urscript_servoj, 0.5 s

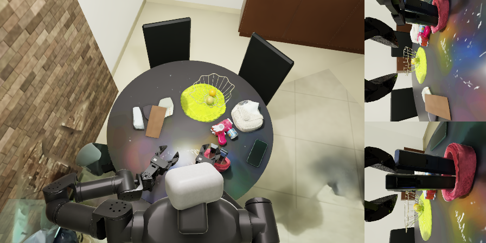R joints 2 -18 45 -124 147 -23 88, 404 -147 194, 79 -46 -41, 48 88 -6, 51. L joints -45 72 -86 -142 -114 -8 -45, 382 79 229, 75 -44 -50, 51 86 1, 61. Camera -19 25 1364, 45 0 -89, -1 -100 0
servoj([0.0392, -0.3065, 0.7833, -2.1710, 2.5617, -0.3989, 1.5400]) # right
rq_move(115) # right
servoj([-0.7906, 1.2497, -1.4974, -2.4813, -1.9831, -0.1388, -0.7921]) # left
rq_move(88) # left

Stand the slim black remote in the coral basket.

servoj([0.0167, -0.2986, 0.7664, -2.2565, 2.5167, -0.4954, 1.5946]) # right
rq_move(84) # left
